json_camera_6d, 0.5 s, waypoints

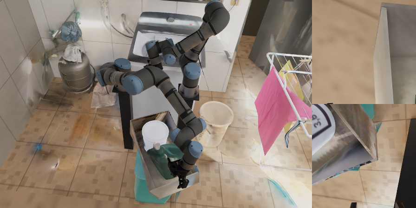R 52 -144 1777, 30 88 37, 24 -44 86, 44. L 113 452 1396, -30 74 60, -37 -67 64, 87. Camera 2103, 4 -69 -73
{"right": {"position": [0.052, -0.144, 1.777], "rotation": [-0.924, 0.169, 0.342, 0.239, -0.443, 0.864], "gripper": 0.044}, "left": {"position": [0.113, 0.452, 1.396], "rotation": [-0.882, 0.031, -0.471, -0.368, -0.670, 0.645], "gripper": 0.087}}

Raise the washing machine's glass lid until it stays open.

{"right": {"position": [0.185, -0.299, 1.750], "rotation": [-0.684, 0.120, 0.719, 0.715, -0.087, 0.694], "gripper": 0.044}, "left": {"position": [0.112, 0.452, 1.396], "rotation": [-0.882, 0.032, -0.471, -0.368, -0.671, 0.644], "gripper": 0.087}}
